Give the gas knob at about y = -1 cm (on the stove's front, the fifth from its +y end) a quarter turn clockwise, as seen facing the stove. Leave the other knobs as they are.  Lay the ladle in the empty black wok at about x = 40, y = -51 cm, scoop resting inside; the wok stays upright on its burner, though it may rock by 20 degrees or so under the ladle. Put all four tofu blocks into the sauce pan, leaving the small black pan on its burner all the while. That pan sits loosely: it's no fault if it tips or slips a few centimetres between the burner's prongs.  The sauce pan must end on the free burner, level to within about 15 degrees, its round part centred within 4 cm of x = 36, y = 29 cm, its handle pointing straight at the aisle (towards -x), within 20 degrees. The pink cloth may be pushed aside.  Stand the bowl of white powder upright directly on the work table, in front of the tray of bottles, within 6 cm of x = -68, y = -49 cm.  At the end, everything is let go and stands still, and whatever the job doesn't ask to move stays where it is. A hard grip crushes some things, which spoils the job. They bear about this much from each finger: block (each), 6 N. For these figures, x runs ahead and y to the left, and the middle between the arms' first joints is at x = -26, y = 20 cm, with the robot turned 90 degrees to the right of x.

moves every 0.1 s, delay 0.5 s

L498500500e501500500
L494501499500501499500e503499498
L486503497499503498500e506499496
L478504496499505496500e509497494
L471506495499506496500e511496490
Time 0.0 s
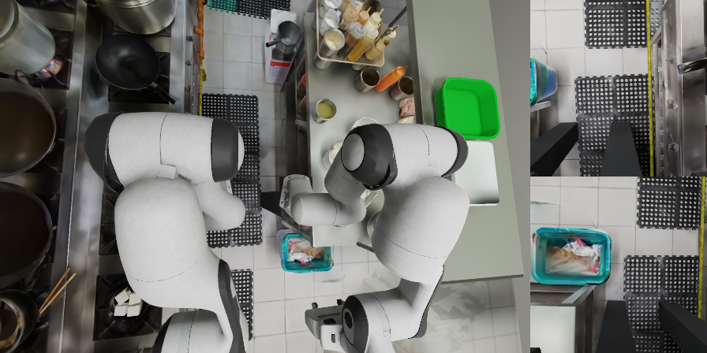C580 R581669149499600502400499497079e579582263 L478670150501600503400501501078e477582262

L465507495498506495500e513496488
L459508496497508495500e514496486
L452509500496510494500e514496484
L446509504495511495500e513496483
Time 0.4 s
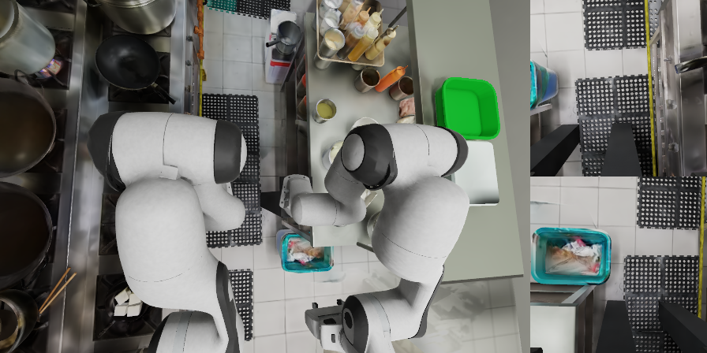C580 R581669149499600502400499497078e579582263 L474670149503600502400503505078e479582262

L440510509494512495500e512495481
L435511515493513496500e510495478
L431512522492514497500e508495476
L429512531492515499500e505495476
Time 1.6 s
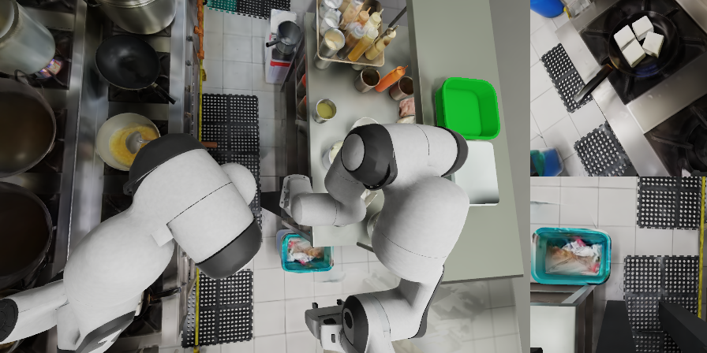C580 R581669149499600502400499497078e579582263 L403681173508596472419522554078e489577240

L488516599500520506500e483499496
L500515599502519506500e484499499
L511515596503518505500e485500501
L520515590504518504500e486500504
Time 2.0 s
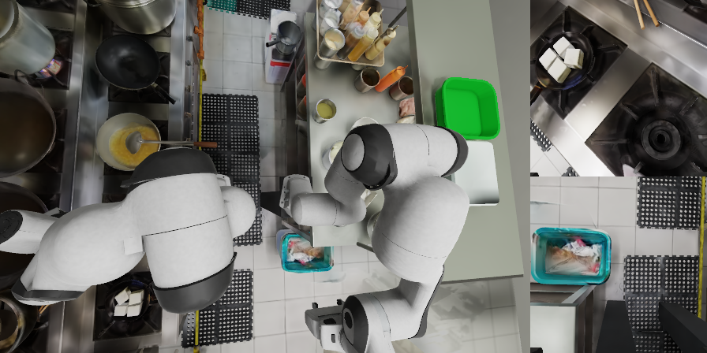C580 R581669149499600502400499497078e579582263 L381687209490594466437520575078e484576234

L528515583505517503500e487500506
L533514575505516503500e489501507
L537513566505514502500e491501508
L538511556505513501500e493501508
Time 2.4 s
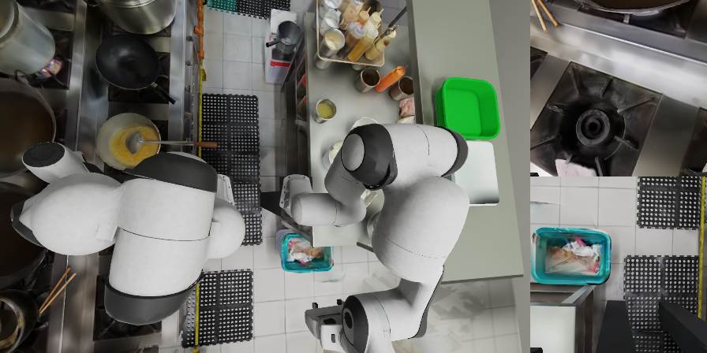C580 R581669149499600502400499497078e579582263 L379694256471592475464514592078e477575233

L537510546504511500500e494501508
L533508536503509499500e496501507
L527507528502507499500e496501506
L519505519502505499500e497501505
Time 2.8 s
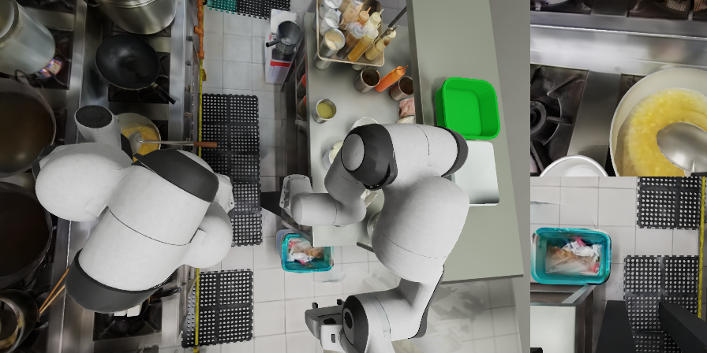C580 R581669149499600502400499497078e579582263 L391699285463592488485507599078e473576235

L511504510501503500500e497501503
L504502504e498500502
hold
hold
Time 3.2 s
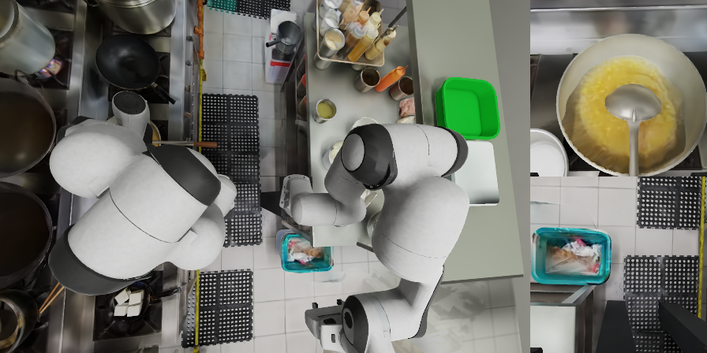C580 R581669149499600502400499497078e579582263 L406703304462593499501502600078e472576238

hold
hold
L495513500500500500463
L491524501500500500463
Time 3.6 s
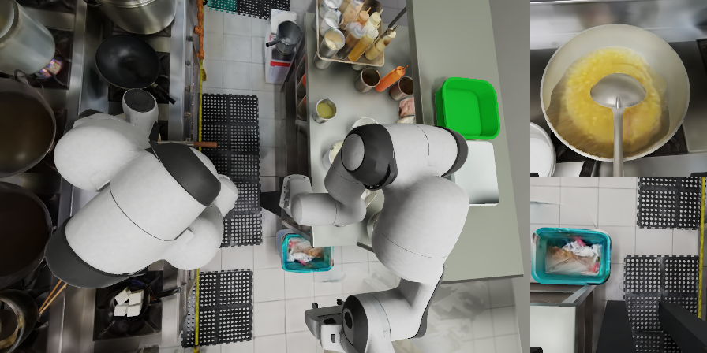C580 R581669149499600502400499497078e579582263 L410704308462593501504500600078e470576240

L488534502501500499478
L487532504
L487530502500501501509
L488531502
L489532503
L488532503
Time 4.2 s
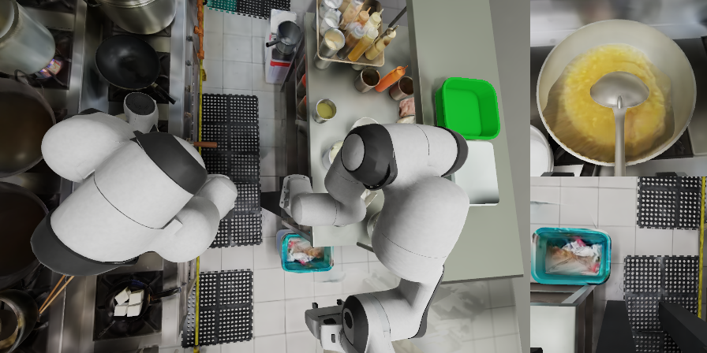C580 R581669149499600502400499497078e579582263 L408710307463593501504501600037e464578244

L488531503
L488531503
L488531503
L488530502
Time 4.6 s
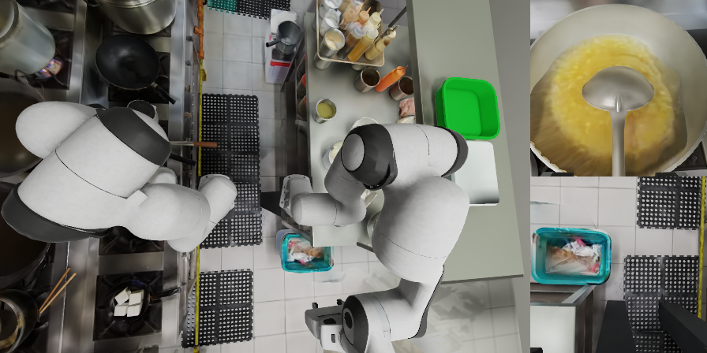C580 R581669149499600502400499497078e579582263 L403723308463593501505501600042e450584254

L493518502
L494514502
L493513502501501501500
L492518501
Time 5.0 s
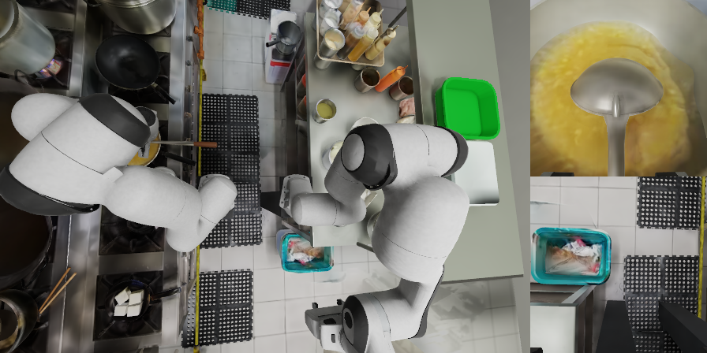C580 R581669149499600502400499497078e579582263 L399737308463593501505501600042e439592262

L494515501
L496508502
L497505502
L497508501
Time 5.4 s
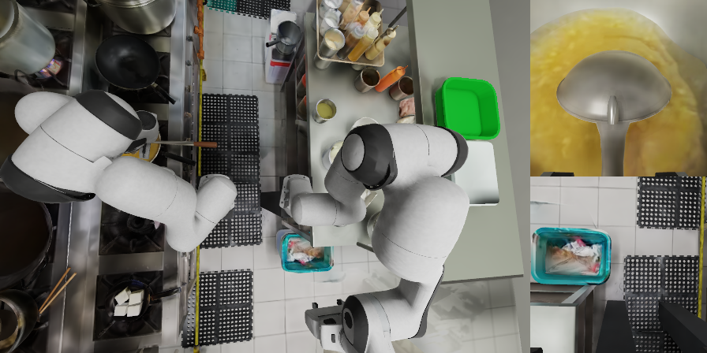C580 R581669149499600502400499497078e579582263 L396745309463593501505501600042e432599266

L496508501
L496506501
L497506501
L498506501
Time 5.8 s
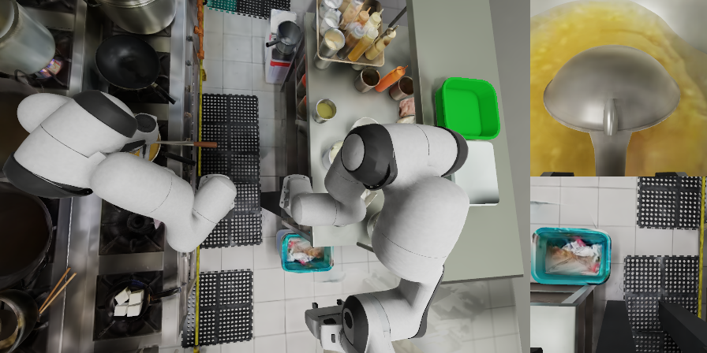C580 R581669149499600502400499497078e579582263 L394750309463593502506500600042e428604268

L499503502
hold
L499498501
hold
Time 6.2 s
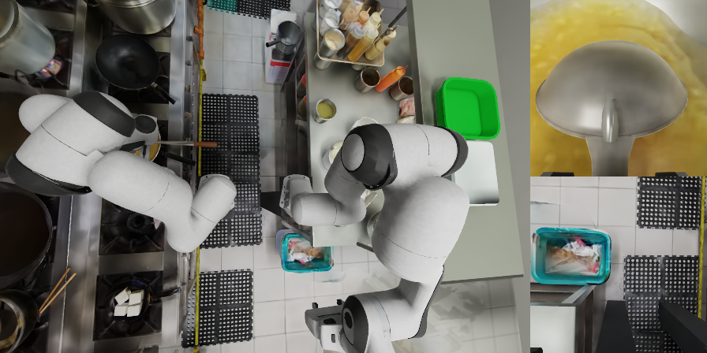C580 R581669149499600502400499497078e579582263 L392753309463593502506500600042e426606269

hold
hold
hold
hold
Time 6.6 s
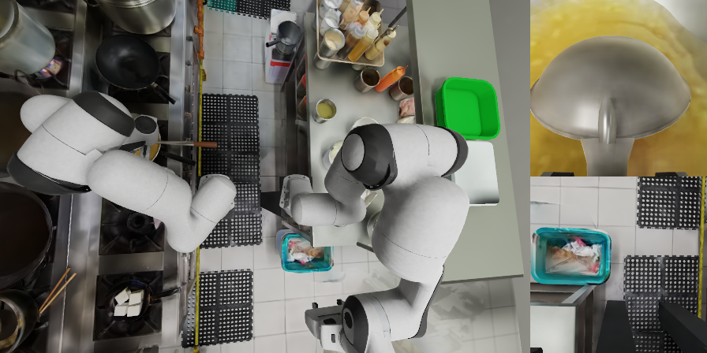C580 R581669149499600502400499497078e579582263 L392755309463593502506500600042e425607270

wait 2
L500500500500500500460
L500500500500500500460
L500500500500500500474
L500500500500500500488
L500500500500500500488
L500500500500500500488
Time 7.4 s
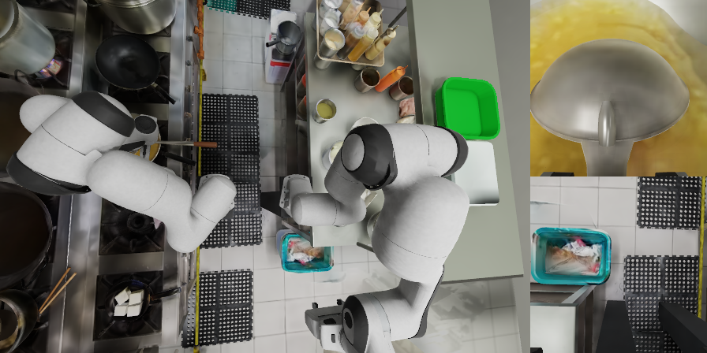C580 R581669149499600502400499497078e579582263 L392754309462593502506500600034e426607269

L500481500
L500463500
L500443501
L500441501
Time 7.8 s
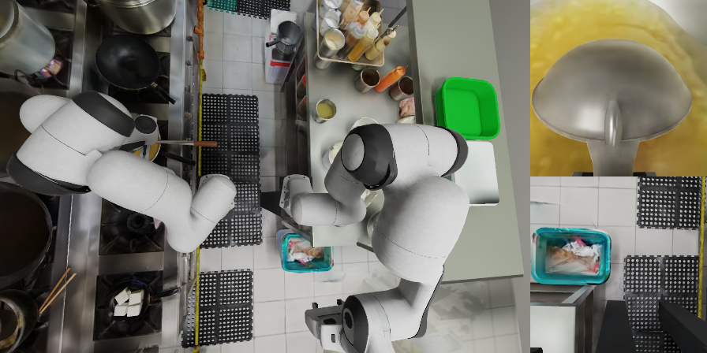C580 R581669149499600502400499497078e579582263 L392754309462593502506500600012e426606269

L500454513499501499490
L497465525
L496483534
L496493535499501500490
L495500535500502500490
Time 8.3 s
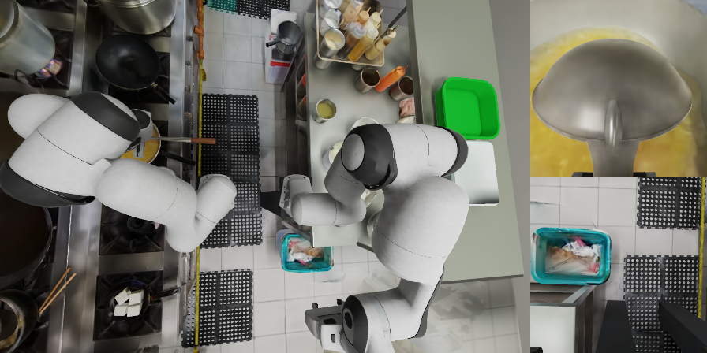C580 R581669149499600502400499497078e579582263 L391738310462592503506499600012e434597264

L493501536
L492501535500501500490
L493500536500502500490
L494500536
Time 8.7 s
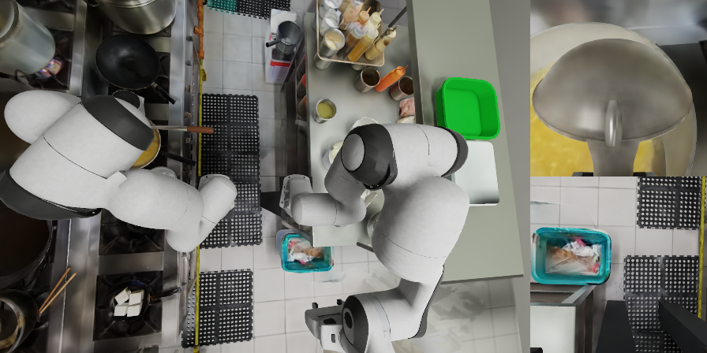C580 R581669149499600502400499497078e579582263 L391726320462593503507500600012e441590260

L494501535500501501490
L494501535
L494501537500502500490
L493501536
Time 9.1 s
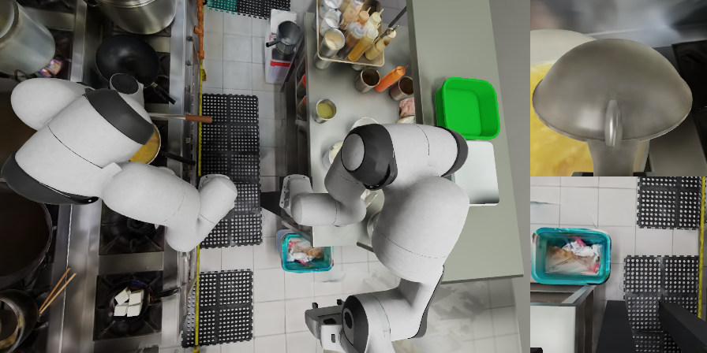C580 R581669149499600502400499497078e579582263 L389726334463593504510500599012e439594265

L492501535500501500490
L493500536
L495500537500502500490
L494500537
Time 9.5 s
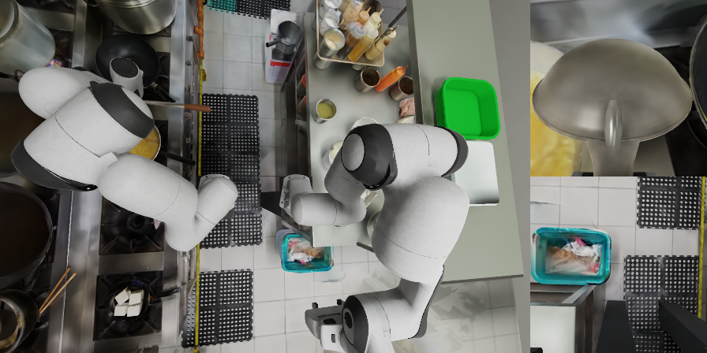C580 R581669149499600502400499497078e579582263 L387726348462592505512500599012e437599271

L493501535500501500490
L493501536499501501490
L495501537499502501490
L495501537
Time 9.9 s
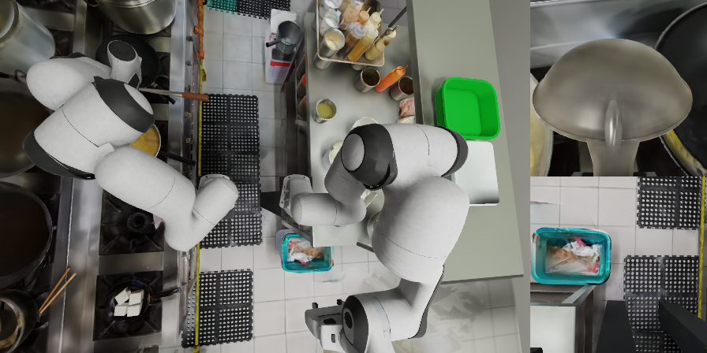C580 R581669149499600502400499497078e579582263 L385726362462592506514500599012e434605276

L493501536500501500490
L493500536500502500490
L494500537
L495503537
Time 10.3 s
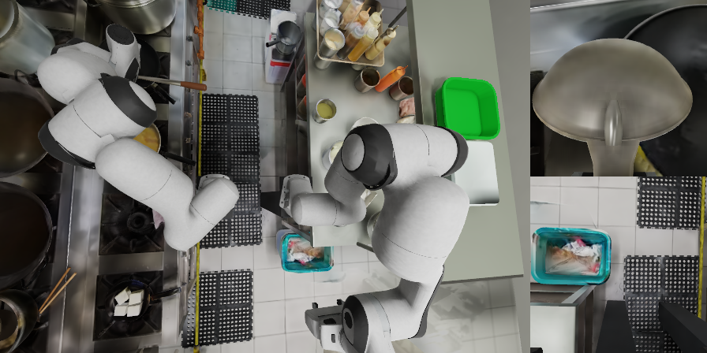C580 R581669149499600502400499497078e579582263 L383726377462592506517500599012e432613282

L494507536500501501490
L495516531501502501490
L495523526501502502490
L496531516501501503490
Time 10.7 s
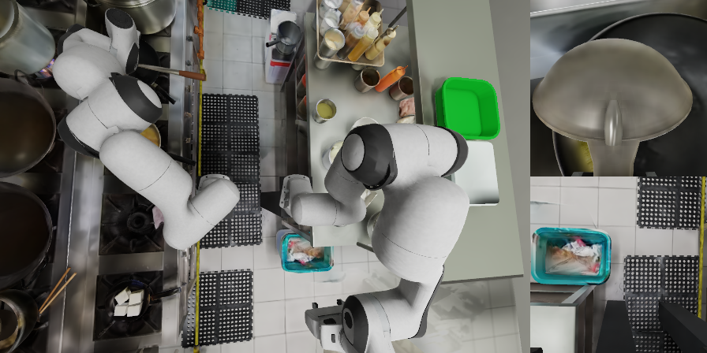C580 R581669149499600502400499497078e579582263 L380726393462592508520500598012e432625290

L498532510501500504490
L500519505
L499515503
L498514502501500502490
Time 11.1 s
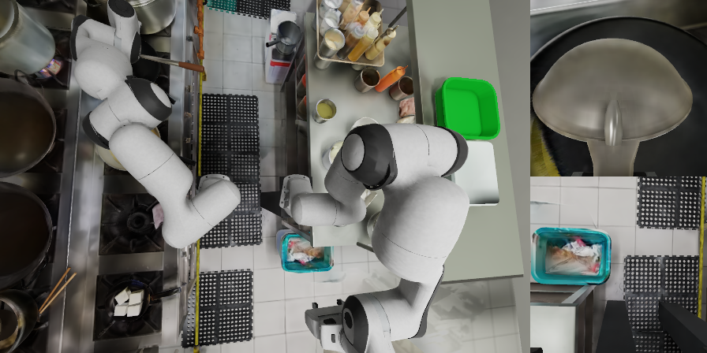C580 R581669149499600502400499497078e579582263 L379730404461592509521500598012e433637296

L500521502
L501516503501500502490
L499508503
L499506502501500502490
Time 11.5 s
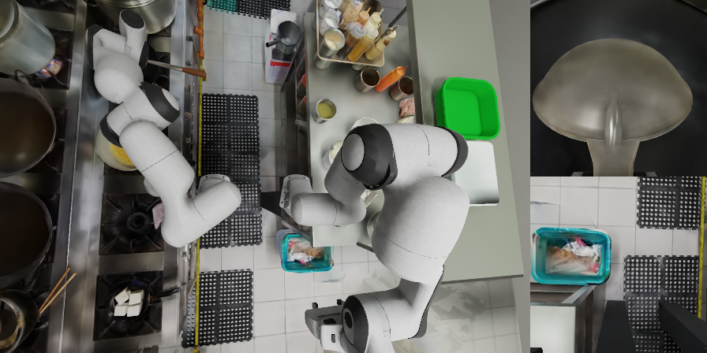C580 R581669149499600502400499497078e579582263 L378741407458590510522499598012e434649299

L500510501
L501510502501500502490
L500507503
L500506503
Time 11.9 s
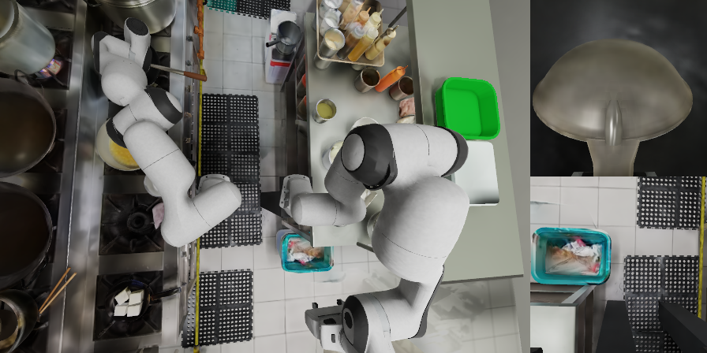C580 R581669149499600502400499497078e579582263 L378748407457590510522499598012e435654300

L500507502
L500505501
L500502502
L501501502
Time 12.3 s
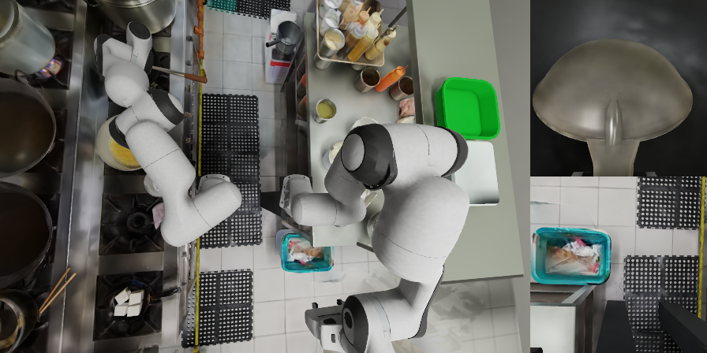C580 R581669149499600502400499497078e579582263 L378751407456589511521499598012e435656300

L501501502
hold
hold
hold
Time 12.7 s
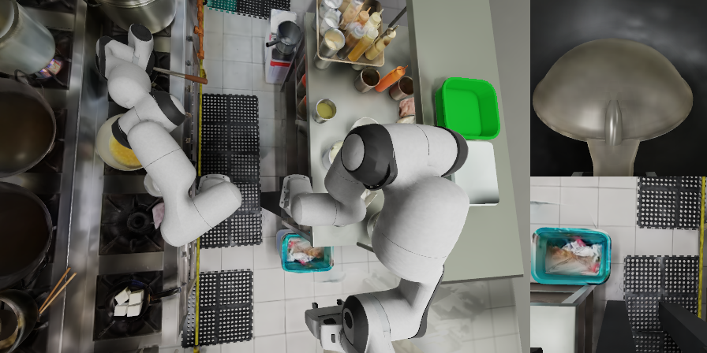C580 R581669149499600502400499497078e579582263 L378753407456589511521499598012e435658301

hold
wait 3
L500500500500500501533
L500500500500500501533
L500500500500500501530
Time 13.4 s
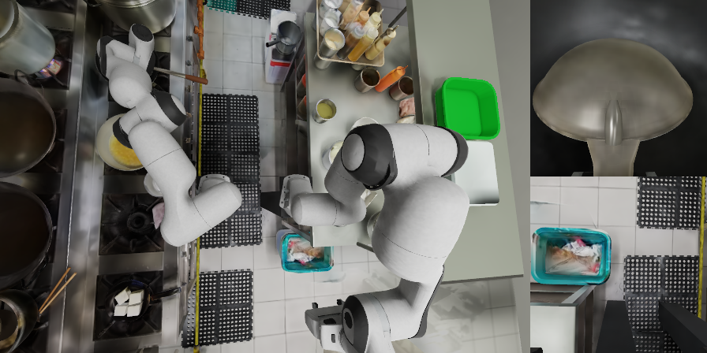C580 R581669149499600502400499497078e579582263 L378754407455589511522499598012e436659301

L500500499500500500508
hold
hold
hold
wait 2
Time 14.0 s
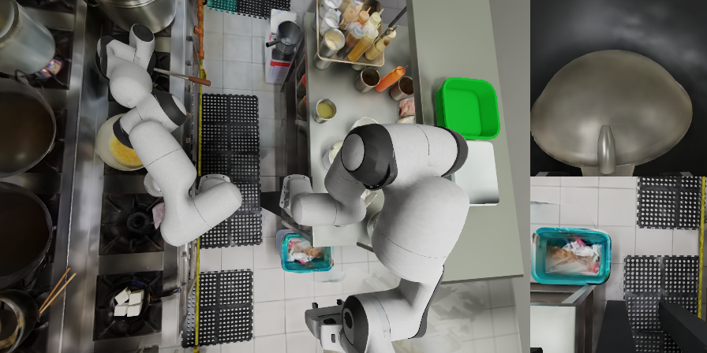C580 R581669149499600502400499497078e579582263 L378753407454588511522499598046e436659301

L508484498
L517468496
L522455486500500499500
L521455477501500498500
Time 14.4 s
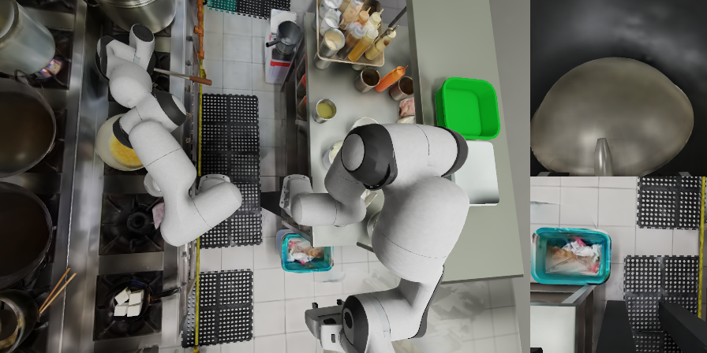C580 R581669149499600502400499497078e579582263 L378754407454588511522499598045e436658301

L512472469502500497500
L504484467503500497500
L499494467503499497500
L498496467503499496500
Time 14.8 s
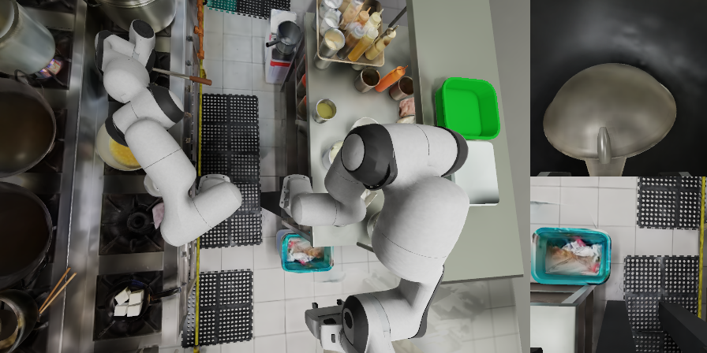C580 R581669149499600502400499497078e579582263 L382745406454588512522498598045e436648300

L497496467503500496500
L496497467504500497500
L495498466504499497500
L495497467503499497500e492483481
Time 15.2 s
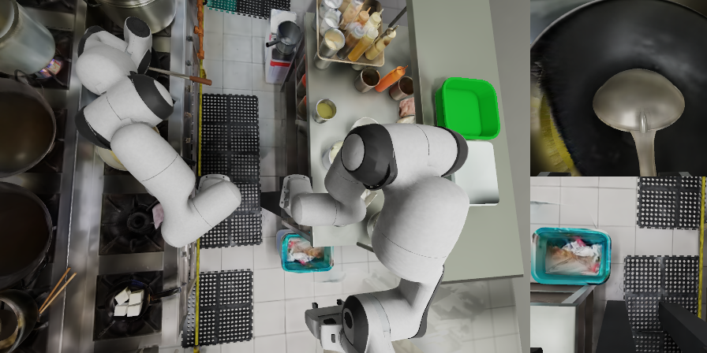C580 R581669149499600502400499497078e579582263 L386733395458590514521495598045e435626293

L495496468503500496500
L495497468503500496500
L496498467503500496500
L496497467503500497500
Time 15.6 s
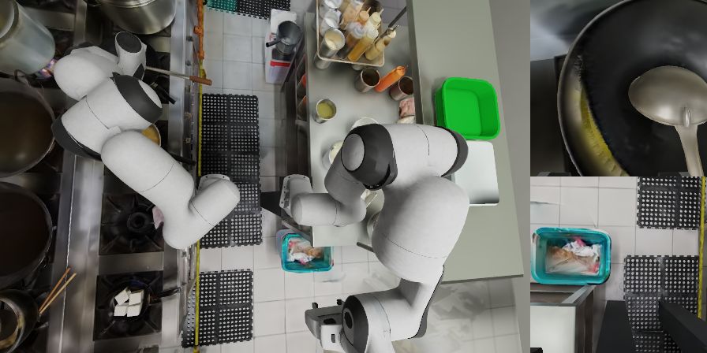C580 R581669149499600502400499497078e579582263 L384732379463591519519488597045e432617285

L495497468504500497500
L494497467504499497500
L494498467503499497500
L495497468503499497500
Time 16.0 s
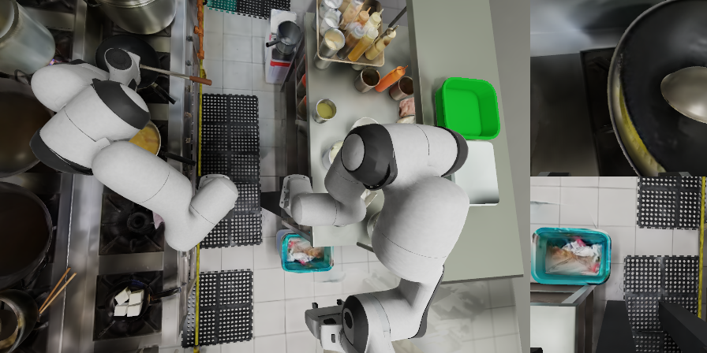C580 R581669149499600502400499497078e579582263 L382731367467592522518483597045e429611278

L495497468503500497500
L495498467503500496500
L495499467503500496500
L495499468503500497500
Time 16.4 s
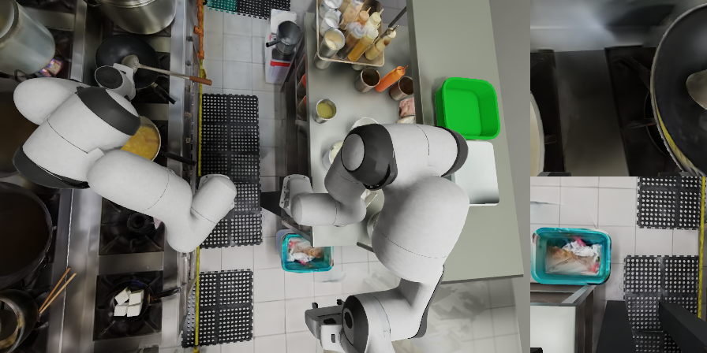C580 R581669149499600502400499497078e579582263 L380730354472592526516478596045e428606271

L495500468503500497500
L496500468503500497500
L496501467504499496500
L496501467504499497500
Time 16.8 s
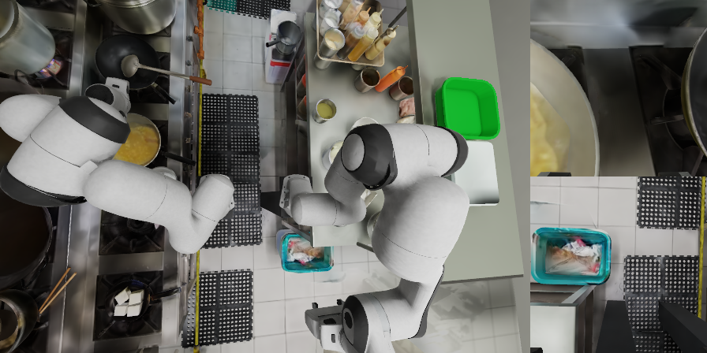C580 R581669149499600502400499497078e579582263 L379730340476592530514473595045e425603263

L496502469503500497500
L496502469503500497500e488503463
L496504468503500496500
L496506466504500496500
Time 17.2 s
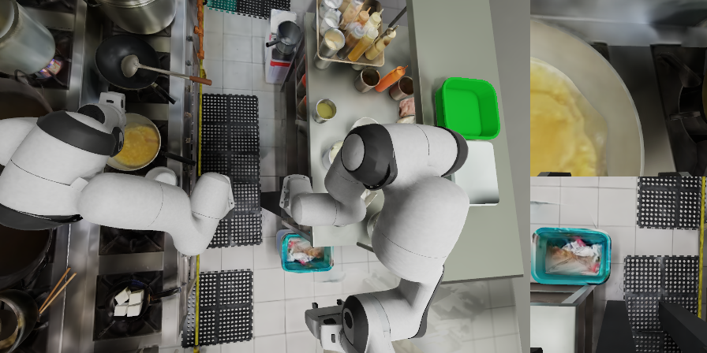C580 R581669149499600502400499497078e579582263 L377730326481592534512467594045e422601254

L497507468504500496500
L497506469503500497500e494510455
L498507469503500497500e497512453
L498507469503500496500
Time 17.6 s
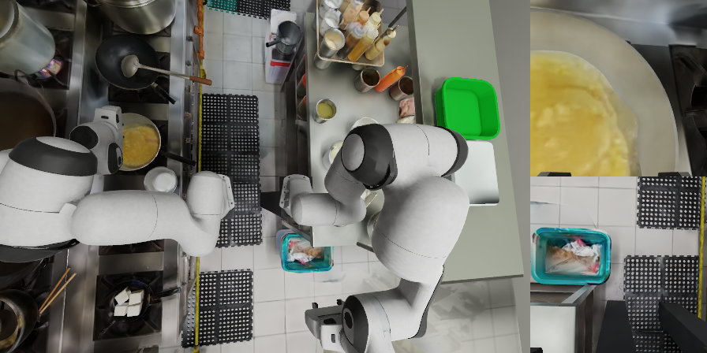C580 R581669149499600502400499497078e579582263 L376730313485591539509462592045e418602240

L498508468503500496500
L497508467503499496500e506520446
L499509469504499497500
L499509472503500497500
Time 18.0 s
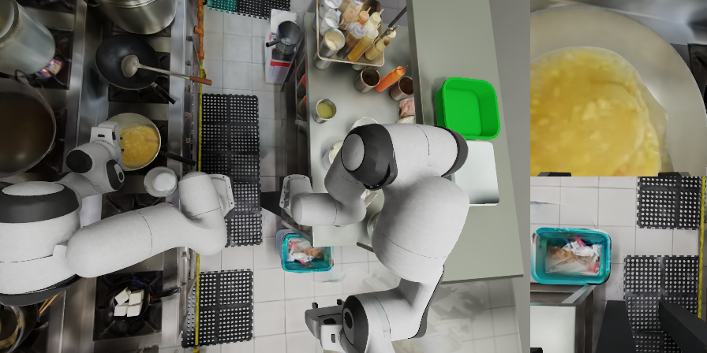C580 R581669149499600502400499497078e579582263 L375733299489590543507457590045e414606221

L498506482502500498500
L498505484502500498500
L499505486502500497500
L498506482502500497500
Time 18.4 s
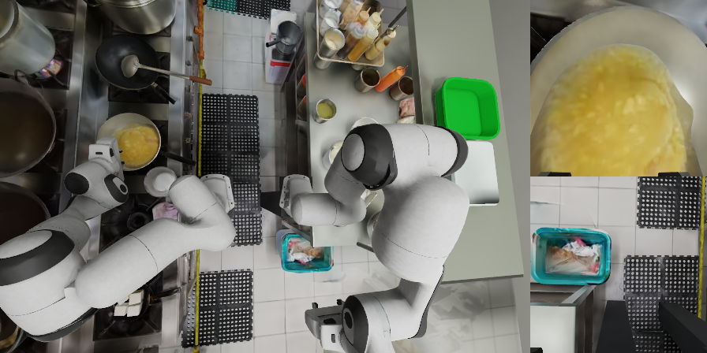C580 R581669149499600502400499497078e579582263 L375736285493588547503453588045e416613200

L498505485
L500504491
L499503495500501499500
L498503492
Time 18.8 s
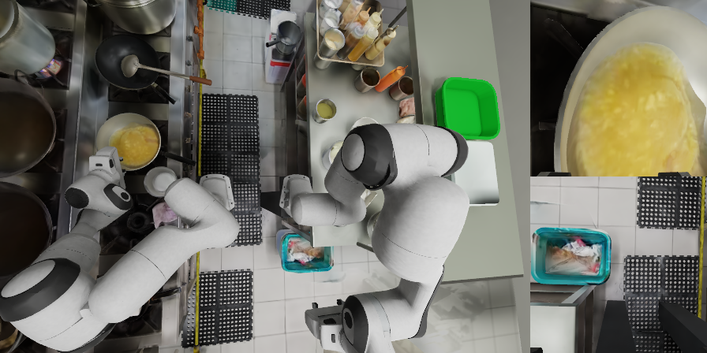C580 R581669149499600502400499497078e579582263 L375738277496587550501450587045e420619187

L497503490501500499500
L499503491
L499503493501500498500
L499503493
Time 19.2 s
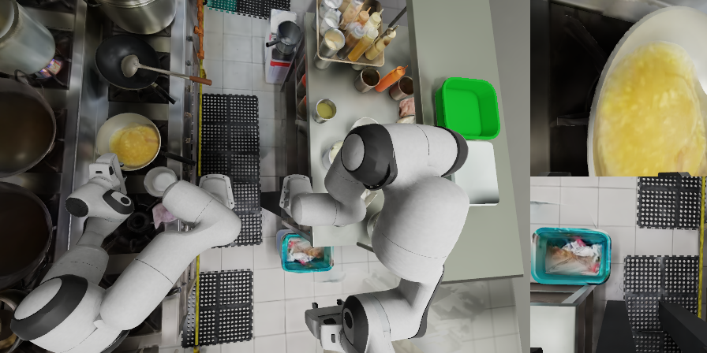C580 R581669149499600502400499497078e579582263 L375740272498586552501448586045e423623179

L499502495
L498502498
L499501500
L498502500
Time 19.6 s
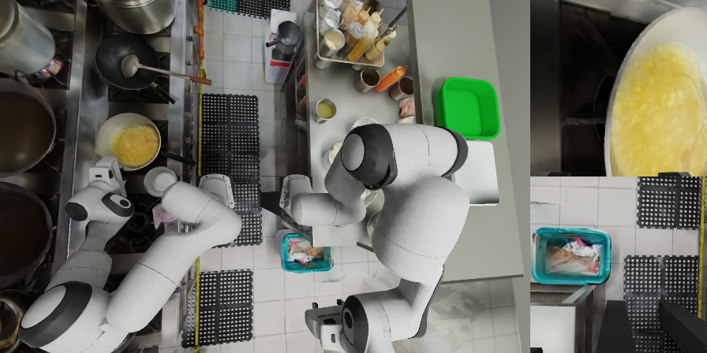C580 R581669149499600502400499497078e579582263 L375741268499585552500448585045e426625176

L498502500
L498502500
hold
hold
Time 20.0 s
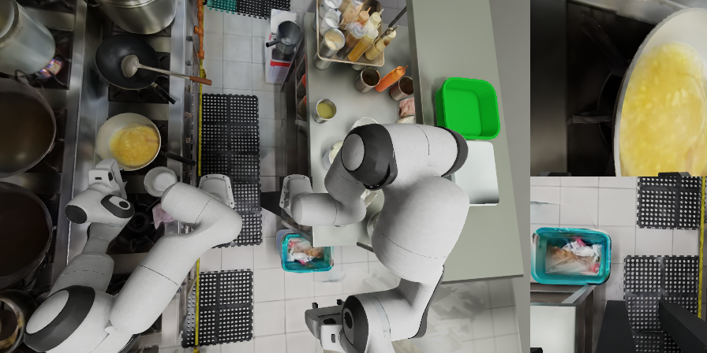C580 R581669149499600502400499497078e579582263 L375741267499585553500447585045e427626174

hold
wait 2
L499510505
L499519509
L498527515
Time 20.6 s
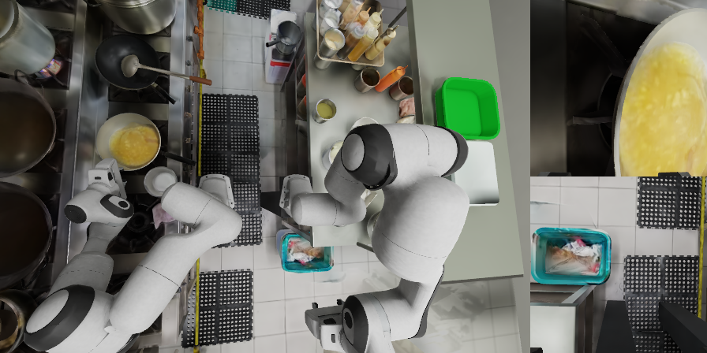C580 R581669149499600502400499497078e579582263 L375742267500585553499447585045e426626175

L498526516
L498515508
L498512507
L499511506
L500515509
L499511508
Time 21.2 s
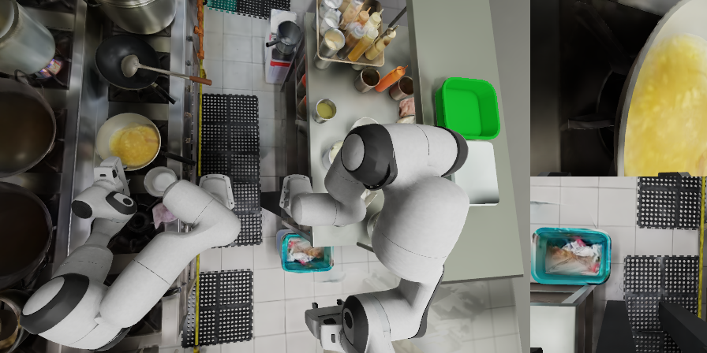C580 R581669149499600502400499497078e579582263 L375750271500585553500447585045e420630179

L498507504
L499505502
L501506504
L499506506
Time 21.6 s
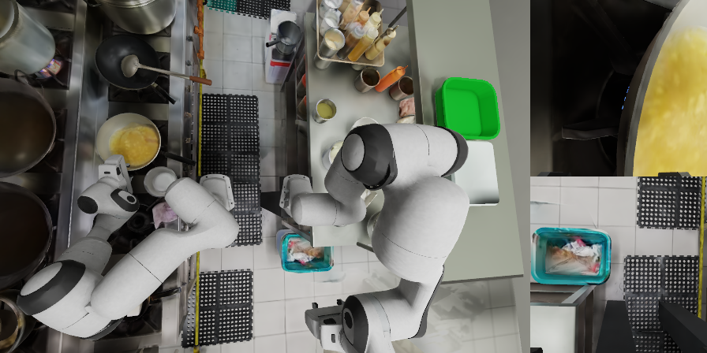C580 R581669149499600502400499497078e579582263 L375755274500585553500447585045e414634184

L499506504
L499506504
L500504503
L500502502
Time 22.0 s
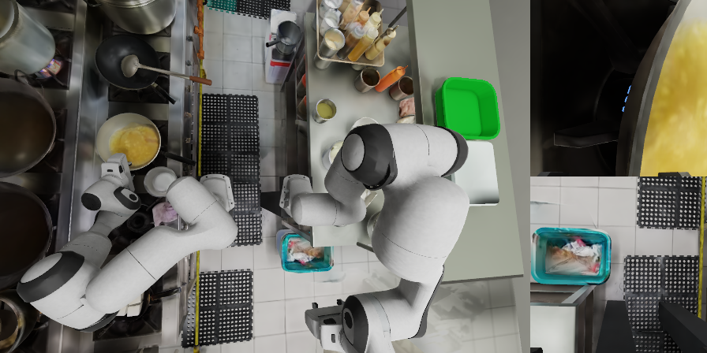C580 R581669149499600502400499497078e579582263 L374759276500585552500448585045e411636187

hold
hold
hold
L500499500501499500460
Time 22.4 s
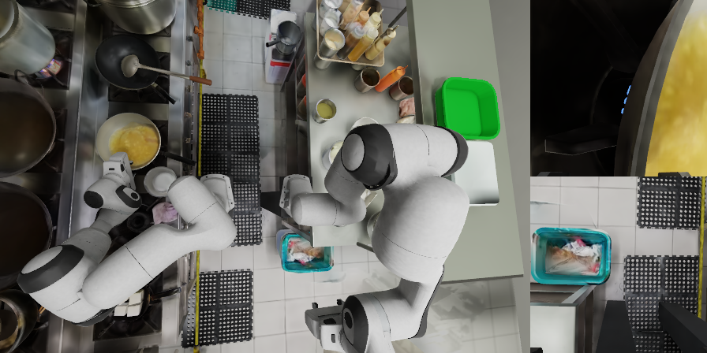C580 R581669149499600502400499497078e579582263 L374761278500585553500447585045e409638190

L500499500501499500460
L500500500500500500471
L500502497499500500492
L500501497499500500493
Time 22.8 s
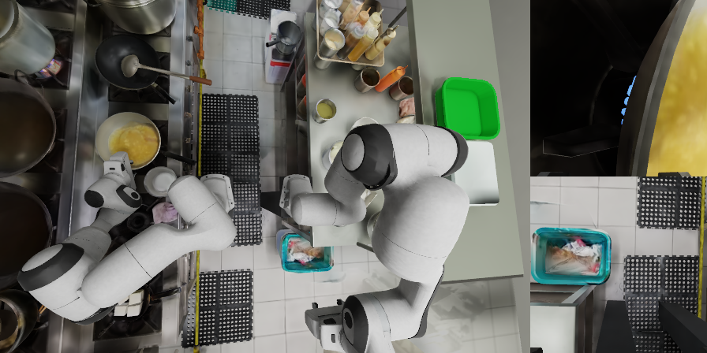C580 R581669149499600502400499497078e579582263 L374762278500585552500448585045e408638191

L500501497499500500493
L500498497504502499493
L500494498509503498493
L501488498515504498493
